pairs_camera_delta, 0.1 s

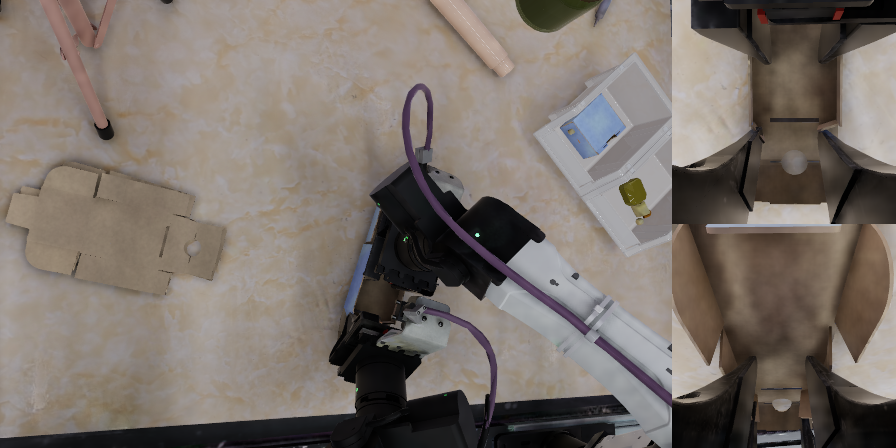R 66 68 722, -24 7 97, 92 33 20, 40. L 42 134 699, 4 -66 75, 92 32 23, 46. Camera 703, 24 -6 -97

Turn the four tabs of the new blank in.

R: position x=+0 y=+1 z=+2 rotation rx=+0.0 ry=+0.5 rz=-0.5 grip=-1 | L: position x=+4 y=-1 z=+0 rotation rx=+0.1 ry=+0.5 rz=+0.2 grip=-1
